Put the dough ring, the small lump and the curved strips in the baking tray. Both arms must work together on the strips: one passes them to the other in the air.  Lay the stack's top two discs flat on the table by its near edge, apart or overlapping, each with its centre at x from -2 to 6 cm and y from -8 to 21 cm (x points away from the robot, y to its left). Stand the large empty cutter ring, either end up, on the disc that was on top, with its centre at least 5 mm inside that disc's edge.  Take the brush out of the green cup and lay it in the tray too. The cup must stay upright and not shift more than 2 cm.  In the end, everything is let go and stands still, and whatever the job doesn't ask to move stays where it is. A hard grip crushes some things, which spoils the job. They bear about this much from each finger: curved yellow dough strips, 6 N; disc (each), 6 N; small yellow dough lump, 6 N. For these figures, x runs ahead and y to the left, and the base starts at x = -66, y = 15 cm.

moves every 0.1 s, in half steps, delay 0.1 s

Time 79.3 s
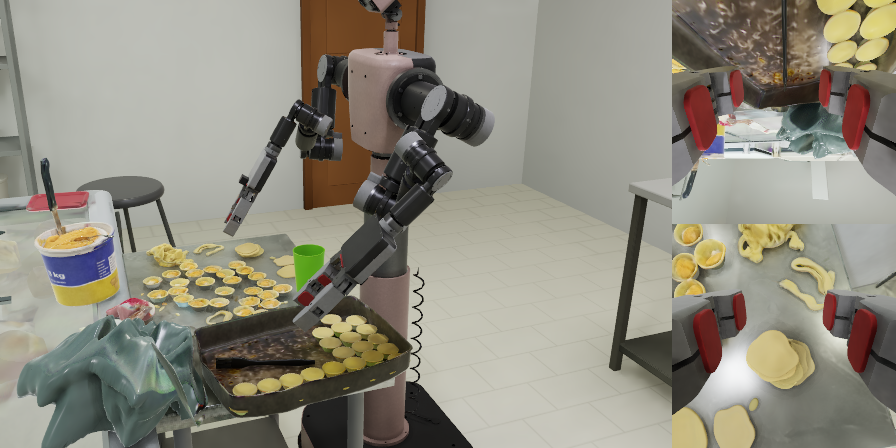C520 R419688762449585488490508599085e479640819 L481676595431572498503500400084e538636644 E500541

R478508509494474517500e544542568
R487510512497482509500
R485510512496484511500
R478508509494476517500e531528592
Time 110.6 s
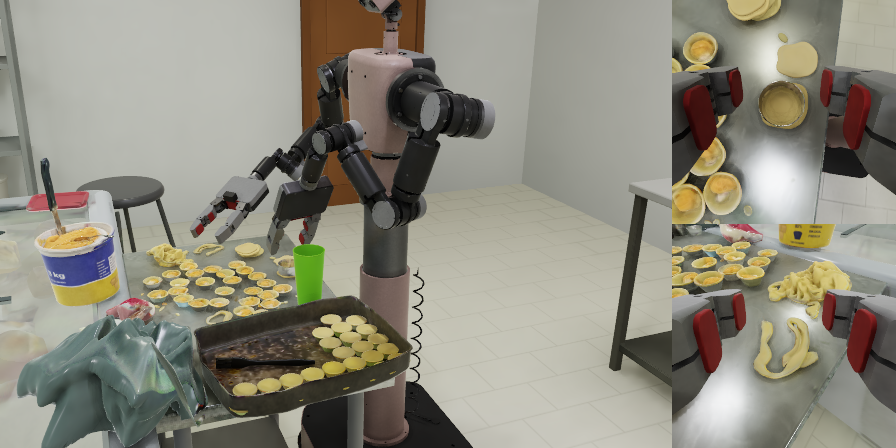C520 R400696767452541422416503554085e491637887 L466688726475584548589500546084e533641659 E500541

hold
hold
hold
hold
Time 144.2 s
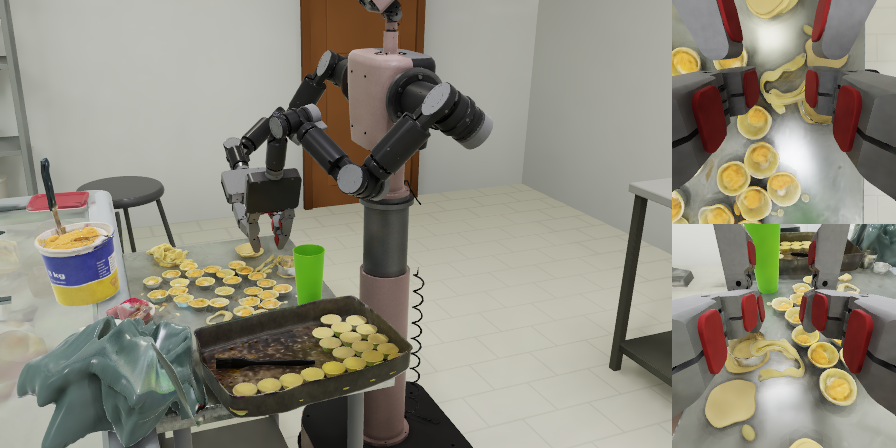C520 R449677726531540414406503467058e452624862 L451687722486591538595501531056e512619655 E500541

R500500500500498500513 L505482485500500500508
L505478485
R500500500500500500514 L503478484500500500519
R500500500500500500515 L504478482500500500517
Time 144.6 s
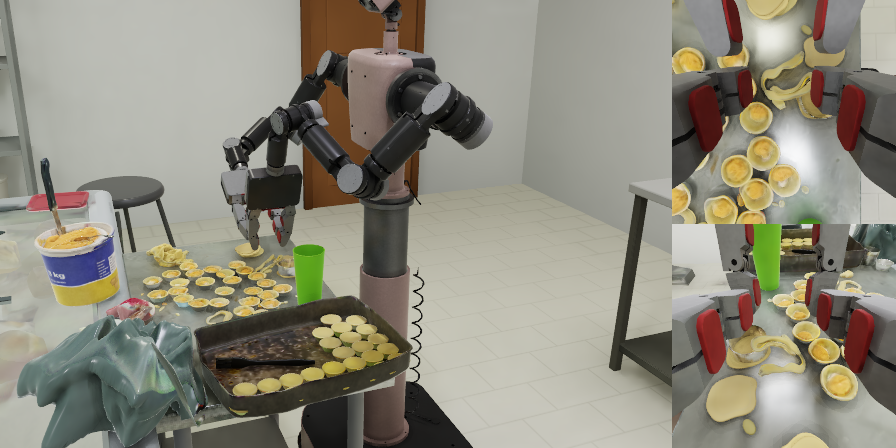C520 R449679727532541414406503467075e452624862 L452683720486591539595501530071e512618654 E500541

R500500500500500500505 L505478480500500500505
L505478480
L505478480
L507480481
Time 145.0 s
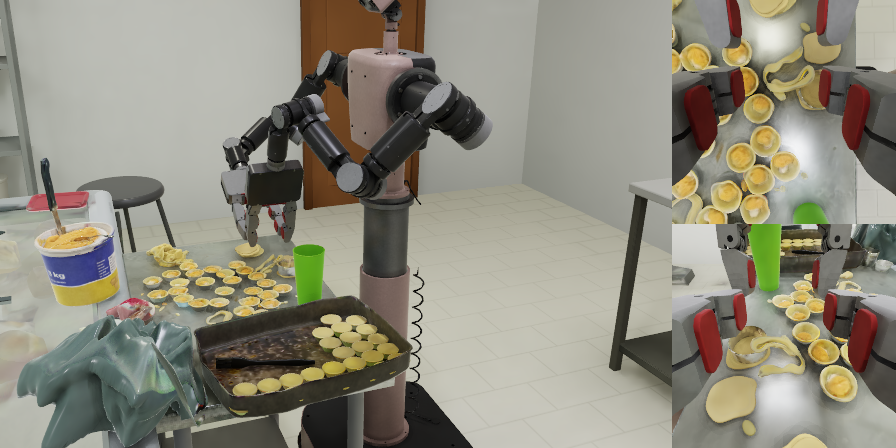C520 R449678727532541414406503466085e452624862 L453679716486591539595501530082e511617652 E500541

Re508508496 L505484485
R500500500502502501500e509510499 L504486482500500500508
L505486479
R502500501503502499500 L507486475
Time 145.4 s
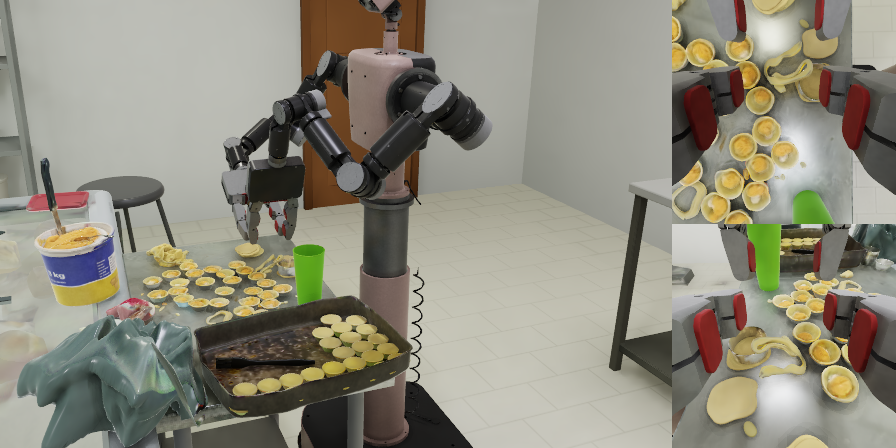C520 R450678727532541414406503467085e453625862 L454676712487591539595501530085e512616649 E500541

R499502502503504497500 L507486475
R499502502503504499500 L507486475
R500502500504504499500 L507488475
R500502500505504498500 L507488475
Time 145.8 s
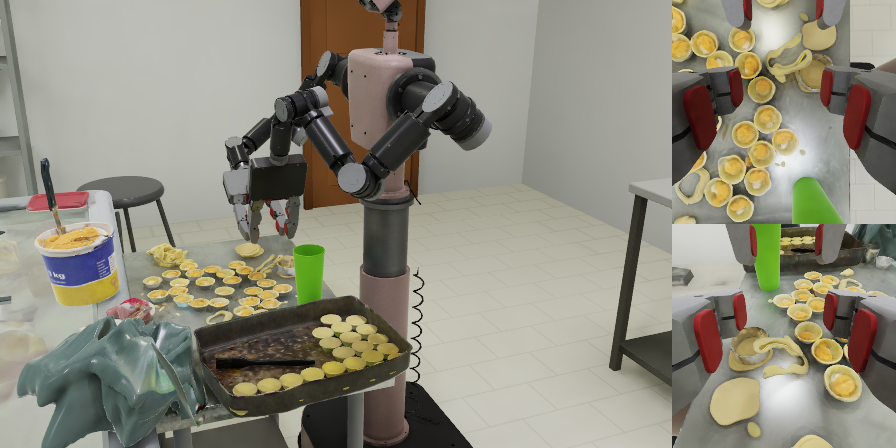C520 R450679727530542414405504469085e453625863 L456673707487591539595501531084e512615646 E500541

L504490482
R499500502505506498500 L504490482
R499502502506508496500 L506490477
R501502503505508498500 L507490475
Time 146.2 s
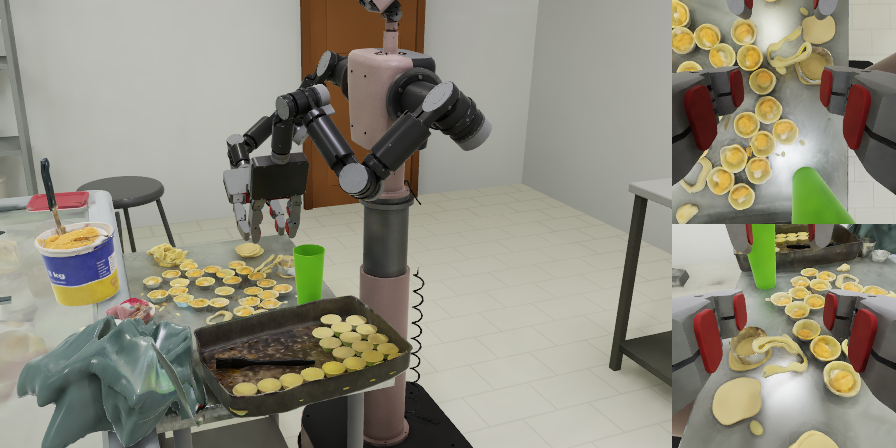C520 R449678727528544415404507472085e453624864 L457671703487591539595501531085e513615644 E500541

R500502500508510496500 L507488475
R502500501508508496500 L507488473500500500505
R500500500507508498500e506504506 L507490475
R500500500505508498500e509508505 L505492480
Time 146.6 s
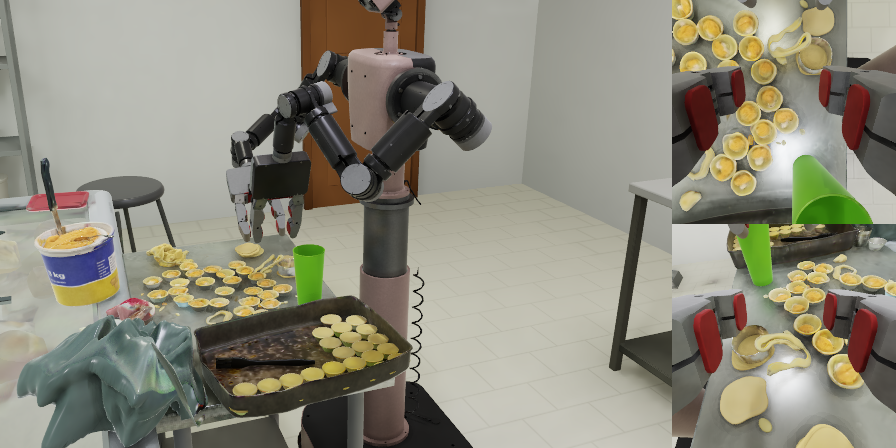C520 R450680727525548416403510478085e452623866 L459669697487591539595501531085e514614640 E500541

R498500499508512496500 L505492480
R499502502511514493500 L505492480
R499500502510512495500 L507492481
R497500501510512497500 L505492485
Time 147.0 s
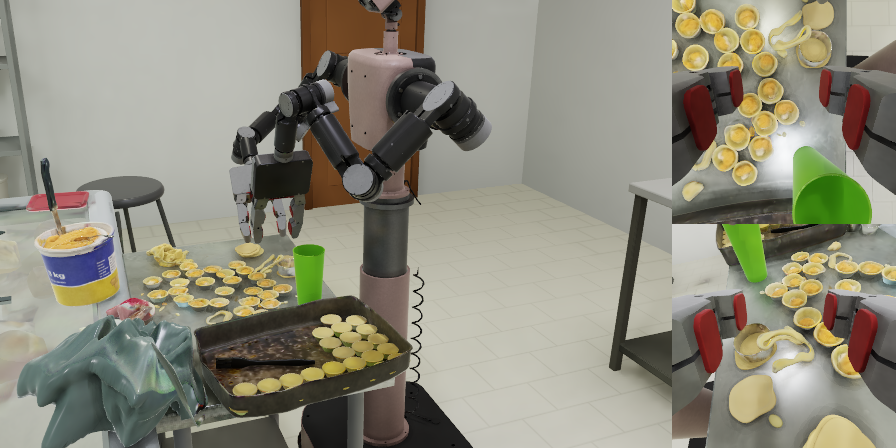C520 R450680727520552417402515486085e452622868 L460667693487591539595501531085e514614638 E500541

R500498500505510498500e506506502 L501494490
R500500500511516493500e496496499 L499498496
R498502499519526490500 L501500498500500500505
R498498499522526493500
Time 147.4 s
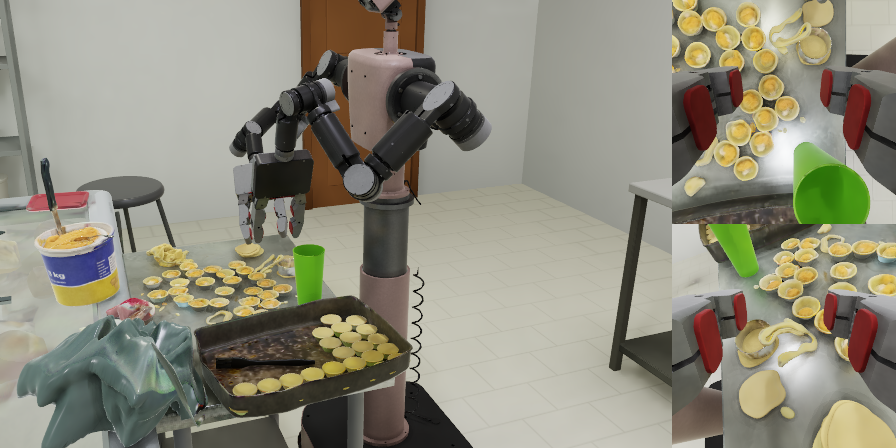C520 R450682728514559420402521499085e450618868 L460666692486591539595501531085e514614637 E500541

R498500499522526493500e468460465
R499496497520526492500e482484455
R498492493518528491500
R498494493518528491500
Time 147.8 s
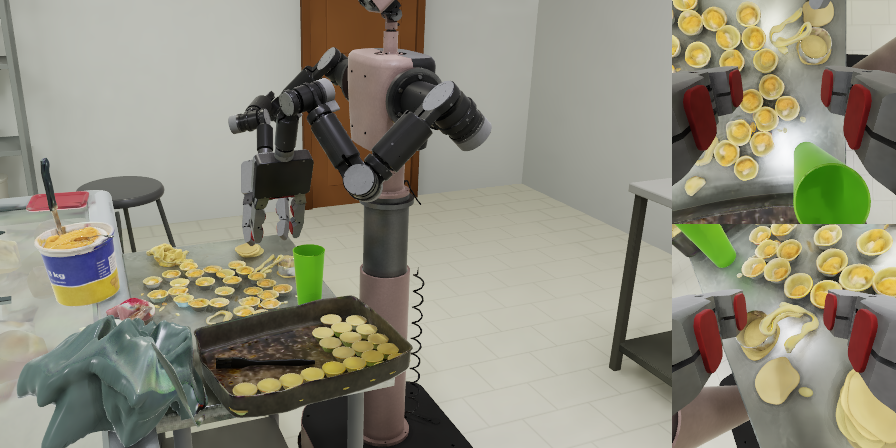C520 R450685730503572431406527523085e443610860 L460666692486591539595501531086e514614637 E500541

R499494491518526489500e497508429
R500494489518526489500e505518425
R503492486516526491500
R500492487508518494500 L500498500500500500505
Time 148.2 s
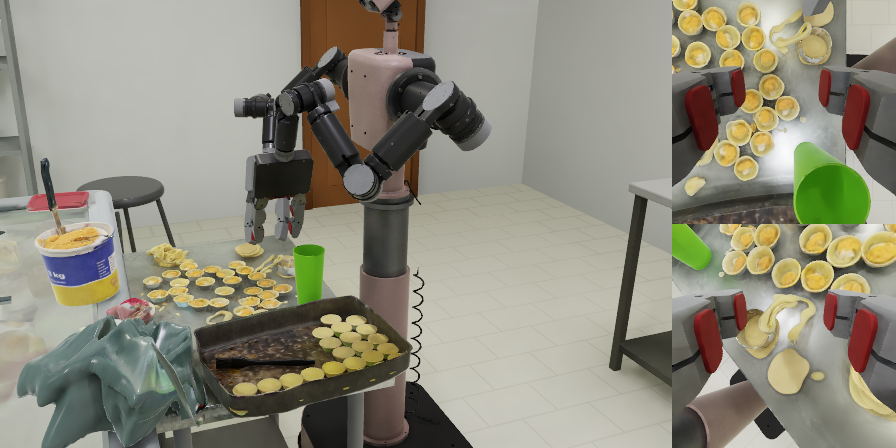C520 R450685730497582443415528545085e442610846 L460666692486591539595501531085e514614637 E500541

R498492489508516494500e513518456
R498496493511518493500e518524447
R503492486507520492500
R497494490504514495500
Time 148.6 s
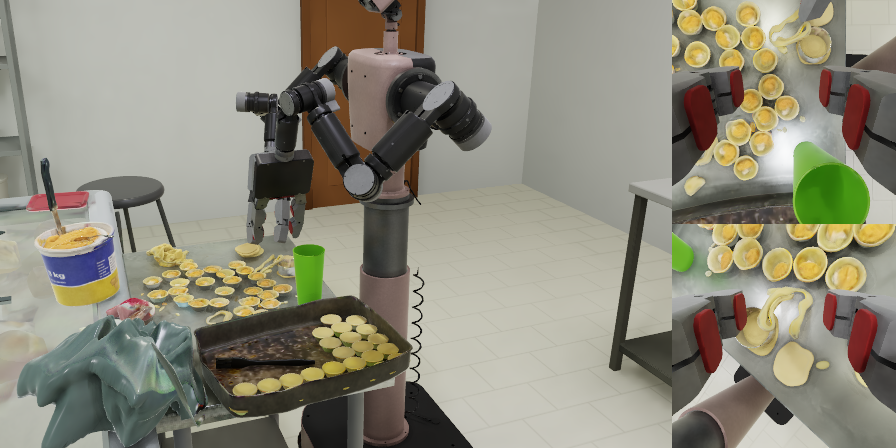C520 R451686730495588452422527556085e444611835 L461666692487591539595501531086e515614637 E500541

R495494490505512498500
R496496492508516496500e524518455
R497496490508518494500e527522452
R500496487506516494500
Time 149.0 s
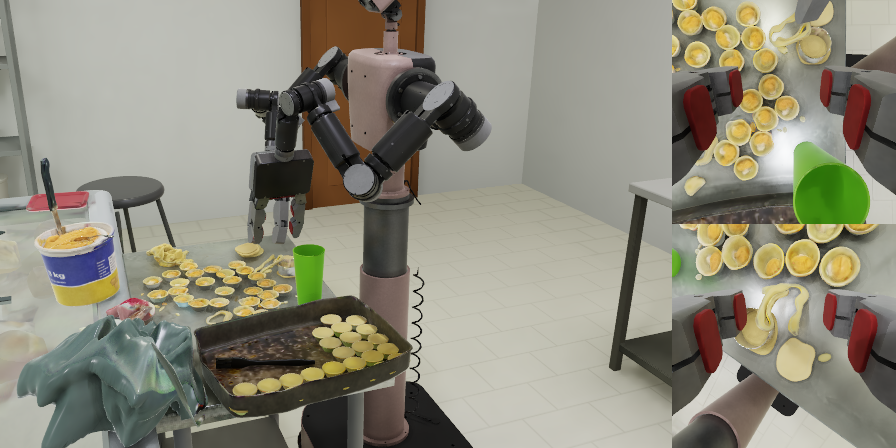C520 R450687731494591460428524565085e446611827 L460666692487591539595501531085e514614637 E500541

R495496490506516496500
R494498492508518494500
R494498492508518494500
R495496490506514496500e512494470
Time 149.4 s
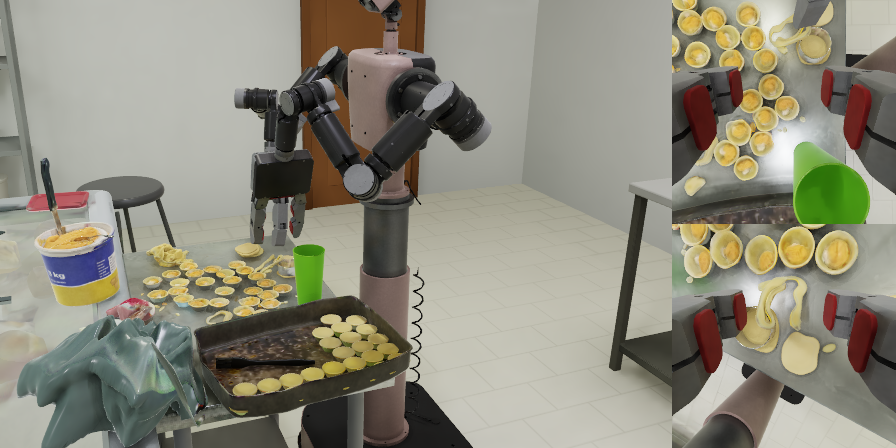C520 R451688731495595468436521574085e448610819 L460666692487591539595501531086e514614637 E500541

R494496492505514498500e512494472
R494498492505516498500
R494496492501510498500
R494494492
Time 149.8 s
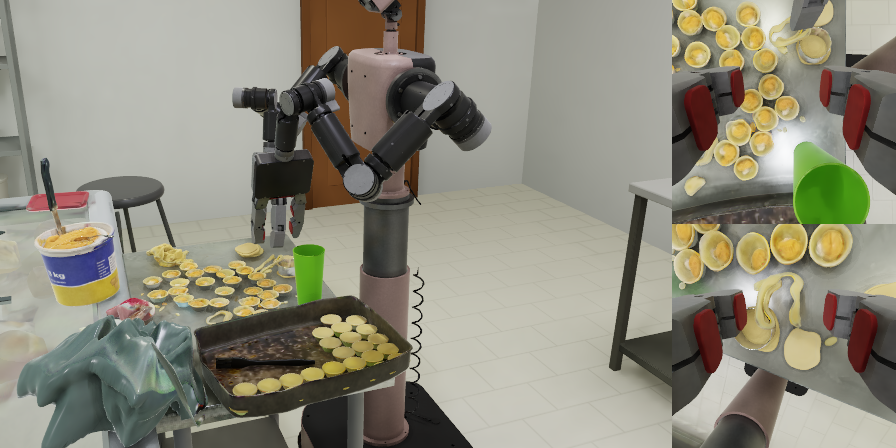C520 R451688731495596474442519580085e450607813 L460666692487591539595501531085e514614637 E500541

R493496491
R493496491
R492496493
R496498494
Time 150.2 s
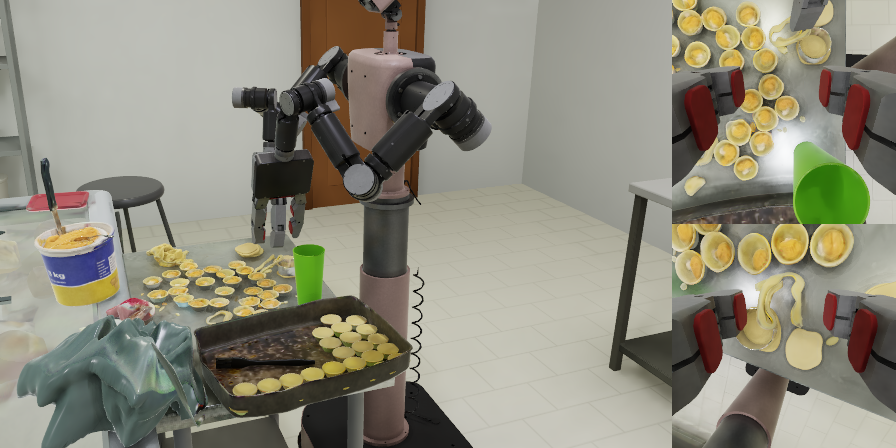C520 R451688730495596474443519580085e451607813 L460666692487591539595501531085e514614637 E500541

R497500497
hold
hold
hold
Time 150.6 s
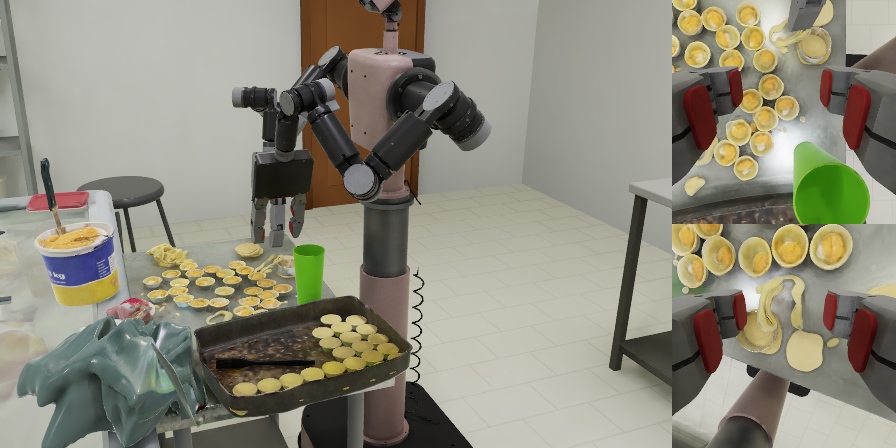C520 R450688730495596473443519580085e451607813 L460666692487591539595501531085e514614637 E500541

hold
hold
hold
hold
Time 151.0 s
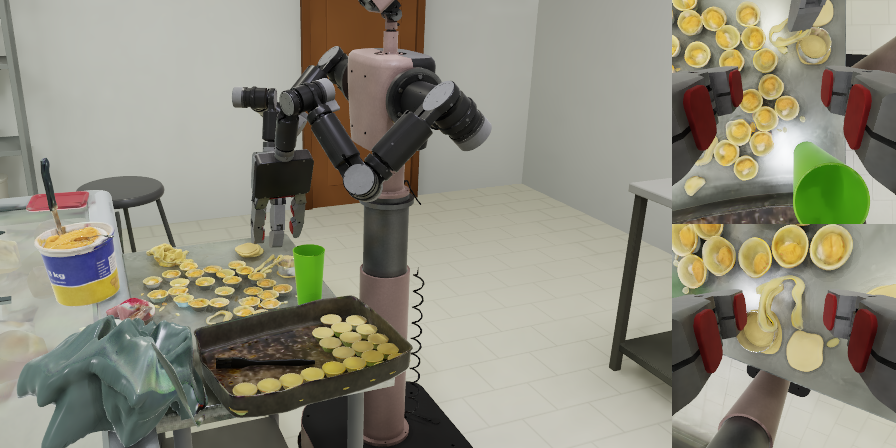C520 R450688730495596473443519580085e451607813 L460666692487591539595501531086e514614637 E500541

hold
hold
hold
hold
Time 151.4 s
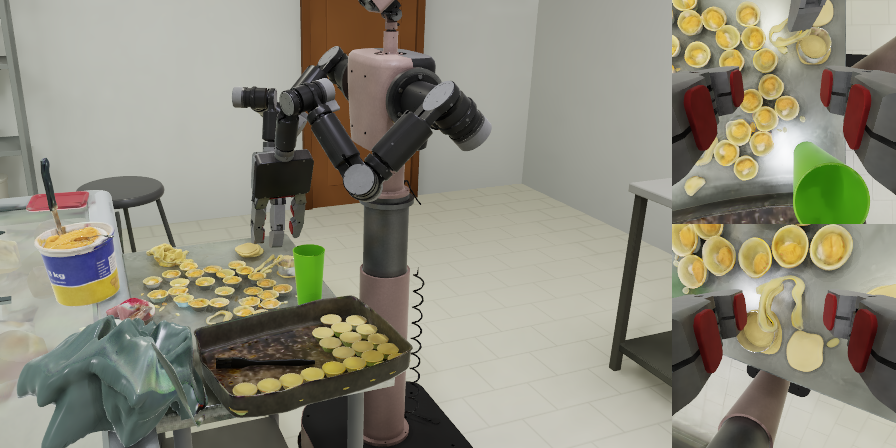C520 R450688730495596473444519580085e451607813 L460666692487591539595501531086e514614637 E500541

hold
hold
hold
hold
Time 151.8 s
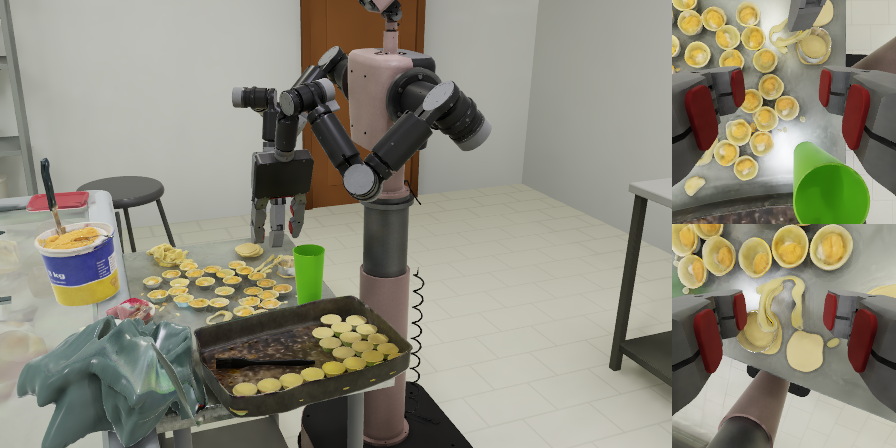C520 R450688730495596473444519580085e451607813 L460666692487591539595501531085e514614637 E500541

hold
hold
hold
hold
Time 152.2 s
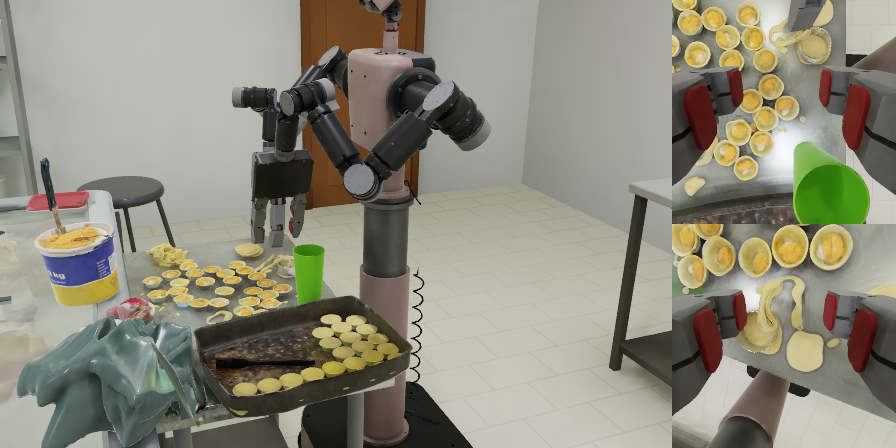C520 R450688730495596473444519580085e451607813 L460666692487591539595501531086e514614637 E500541

hold
hold
hold
hold
